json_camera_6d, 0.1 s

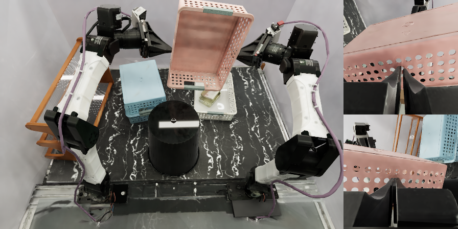R 215 -209 674, -80 -39 45, 28 42 86, 0. L -13 -221 651, 95 -13 30, 23 -36 -90, 0. Camera 864, -1 -57 -82
{"right": {"position": [0.215, -0.209, 0.674], "rotation": [0.524, -0.821, 0.224, 0.284, 0.416, 0.864], "gripper": 0.000}, "left": {"position": [-0.013, -0.221, 0.651], "rotation": [-0.224, -0.922, 0.315, 0.232, -0.364, -0.902], "gripper": 0.000}}

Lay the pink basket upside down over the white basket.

{"right": {"position": [0.216, -0.222, 0.671], "rotation": [0.377, -0.913, -0.159, 0.385, -0.003, 0.923], "gripper": 0.000}, "left": {"position": [0.029, -0.248, 0.671], "rotation": [-0.155, -0.983, -0.098, 0.260, 0.056, -0.964], "gripper": 0.000}}
